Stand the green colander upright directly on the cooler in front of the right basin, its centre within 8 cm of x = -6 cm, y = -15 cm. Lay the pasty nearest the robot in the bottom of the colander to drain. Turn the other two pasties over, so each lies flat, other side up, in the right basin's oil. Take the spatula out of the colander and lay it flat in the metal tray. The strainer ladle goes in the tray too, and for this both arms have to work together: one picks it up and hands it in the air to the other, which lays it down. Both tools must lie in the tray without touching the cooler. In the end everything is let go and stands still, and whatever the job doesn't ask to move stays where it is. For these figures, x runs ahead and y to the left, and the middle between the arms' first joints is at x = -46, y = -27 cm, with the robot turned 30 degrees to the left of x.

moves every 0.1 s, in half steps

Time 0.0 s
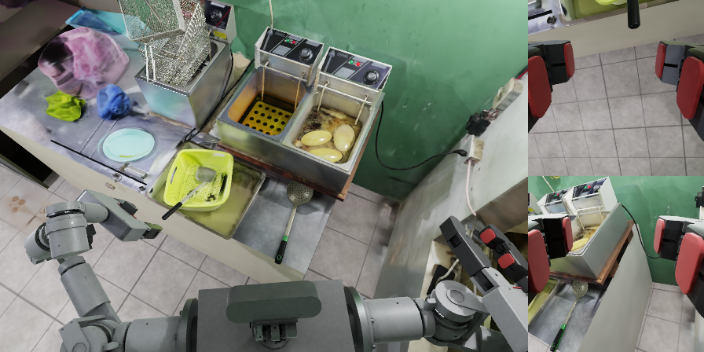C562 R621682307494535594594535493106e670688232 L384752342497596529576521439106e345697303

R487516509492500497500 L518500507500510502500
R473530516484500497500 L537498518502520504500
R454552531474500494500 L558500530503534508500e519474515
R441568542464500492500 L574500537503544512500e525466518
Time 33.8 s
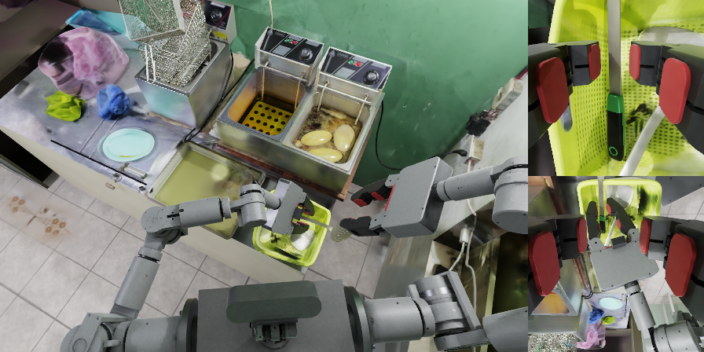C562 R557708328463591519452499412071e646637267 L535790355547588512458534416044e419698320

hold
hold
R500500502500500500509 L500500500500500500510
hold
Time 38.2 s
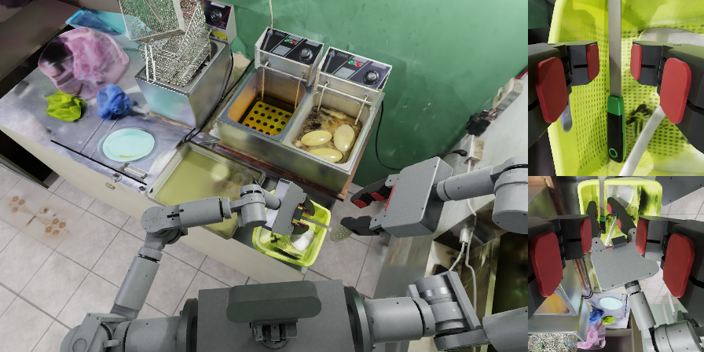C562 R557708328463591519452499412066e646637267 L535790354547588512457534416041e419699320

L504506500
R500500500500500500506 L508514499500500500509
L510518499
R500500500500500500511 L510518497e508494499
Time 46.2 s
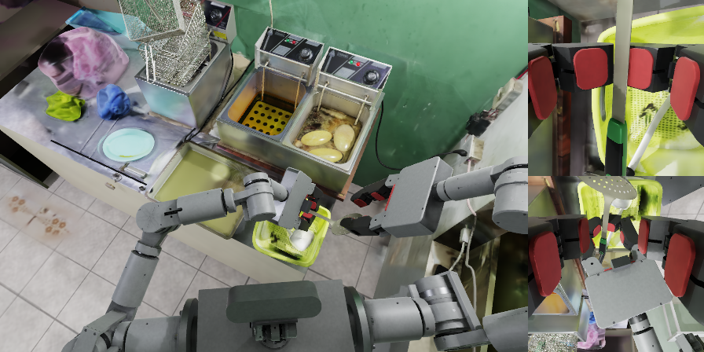C562 R557708328463591519452499412065e646637267 L539766353546588515457536418001e424678316

hold
R500500500500500500514
R500500500
R500500500500500500506
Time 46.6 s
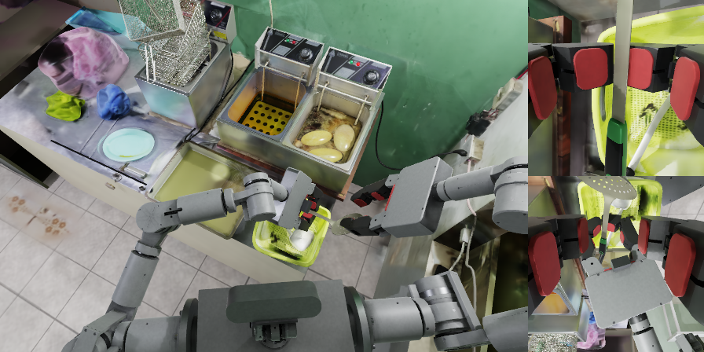C562 R557708328463591519452499412073e646637267 L539766353546588515457536418001e424678316

hold
hold
R500500500500500500511
hold
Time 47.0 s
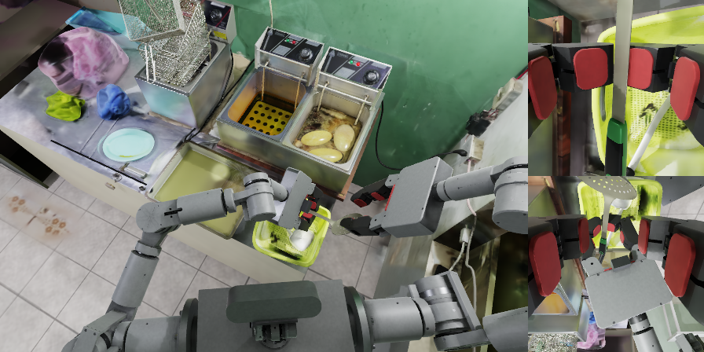C562 R557708328463591519452499412064e646637267 L539766353546588515457536418001e424678316

hold
R500500500500500500515
hold
hold
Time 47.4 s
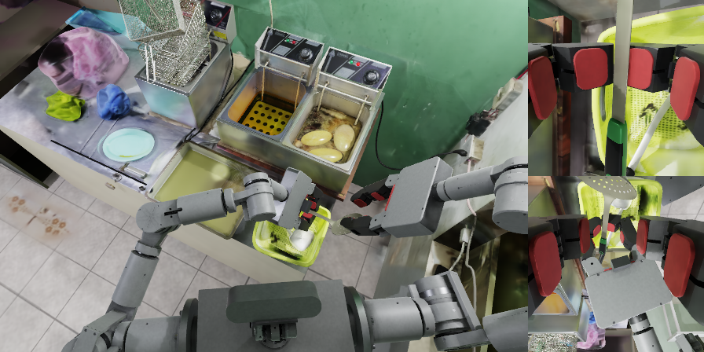C562 R557708328463591519452499412071e646637267 L539766353546588515457536418001e424678316

R500500500500500500507
hold
R500500500500500500510
hold
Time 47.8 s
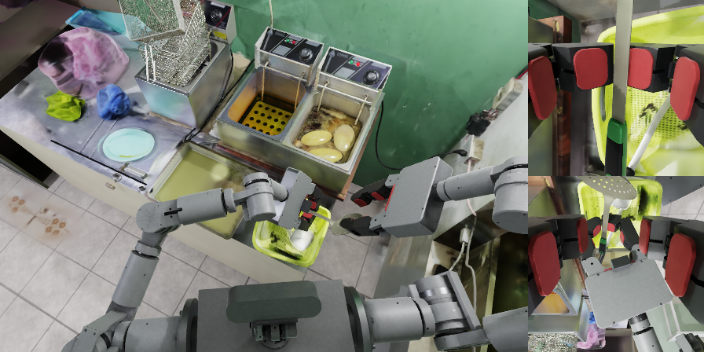C562 R557708328463591519452499412064e646637267 L539766353546588515457536418001e424678316

hold
R500500502500500500512
hold
R500500500500500500505
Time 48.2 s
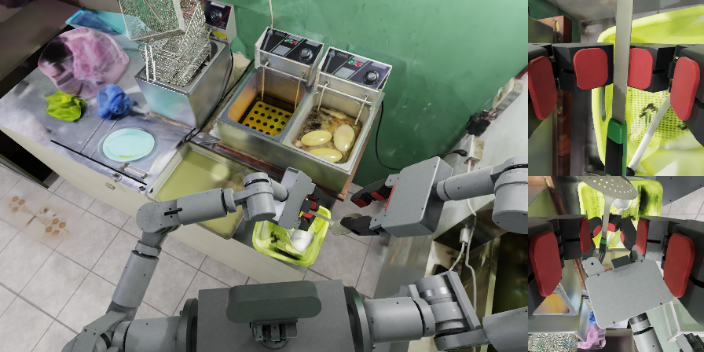C562 R557708328463591519452499412071e646637267 L539766353546588515457536418001e424678316

R500500500500500500508
hold
R500500500500500500509
hold
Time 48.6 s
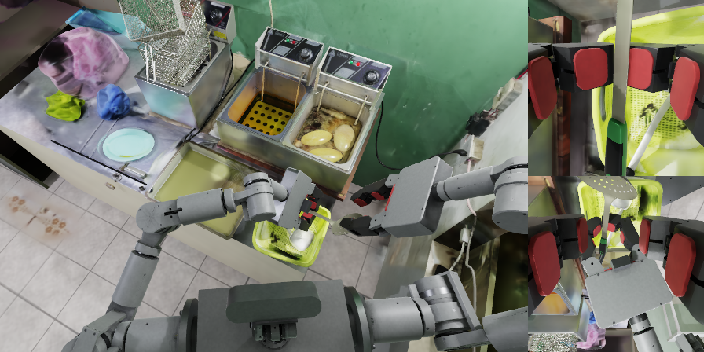C562 R557708328463591519452499412064e646637267 L539766353546588515457536418001e424678316

hold
R500500500500500500512
hold
hold
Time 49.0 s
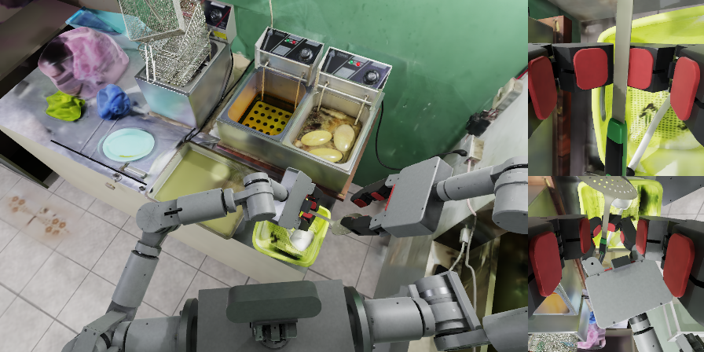C562 R557708328463591519452499412071e646637267 L539766353546588515457536418001e424678316

R500500500500500500508
hold
R500500500500500500510
hold
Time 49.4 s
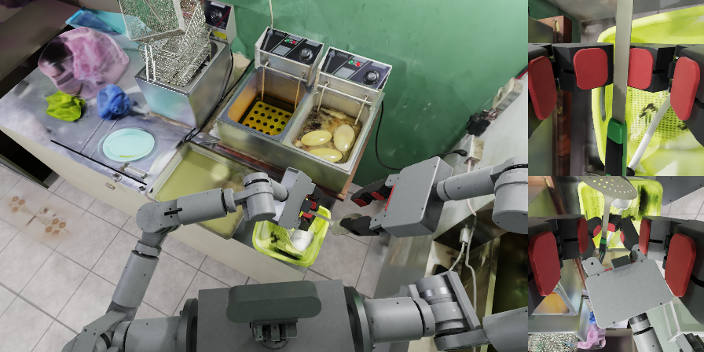C562 R557708328463591519452499412065e646637267 L539766353546588515457536418001e424678316

hold
R500500500500500500514
hold
hold
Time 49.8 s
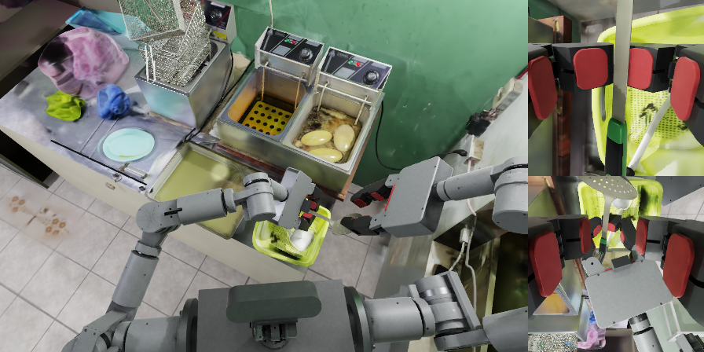C562 R557708328463591519452499412070e646637267 L539766353546588515457536418001e424678316

R500500500500500500509
hold
R500500500500500500509
hold
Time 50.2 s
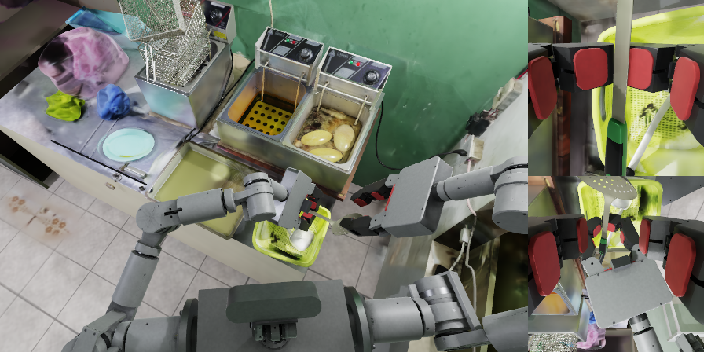C562 R557708328463591519452499412064e646637267 L539766353546588515457536418001e424678316

hold
R500500500500500500512
hold
hold
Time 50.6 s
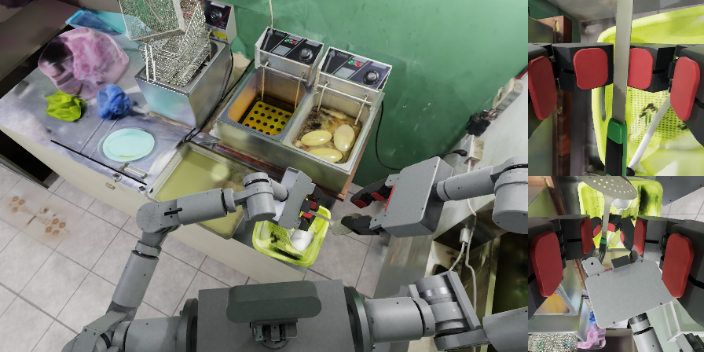C562 R557708328463591519452499412068e646637267 L539766353546588515457536418001e424678316

R500500500500500500512
hold
R500500500500500500508
R500500500500500500506
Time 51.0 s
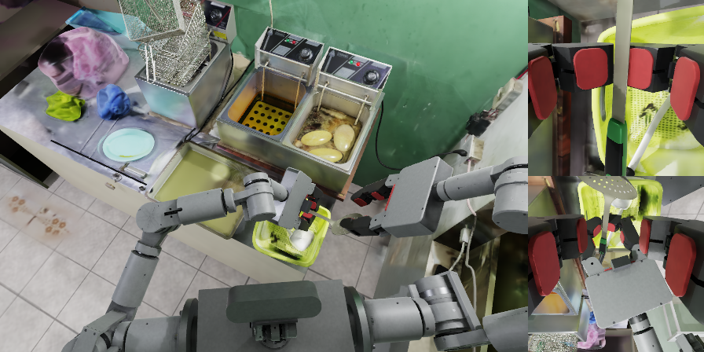C562 R557708328463591519452499412065e646637267 L539766353546588515457536418001e424678316

hold
R500500500500500500511
hold
hold
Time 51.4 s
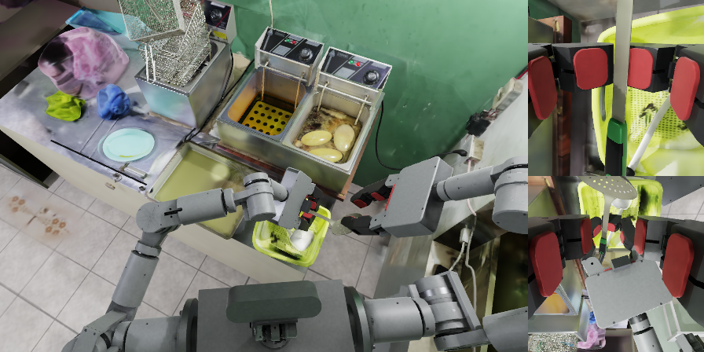C562 R557708328463591519452499412069e646637267 L539766353546588515457536418001e424678316

R500500500500500500511
hold
R500500500500500500510
hold
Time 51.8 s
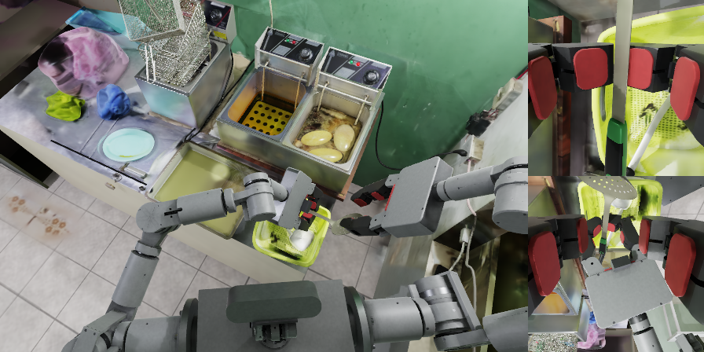C562 R557708328463591519452499412065e646637267 L539766353546588515457536418001e424678316

hold
R500500500500500500514
hold
hold
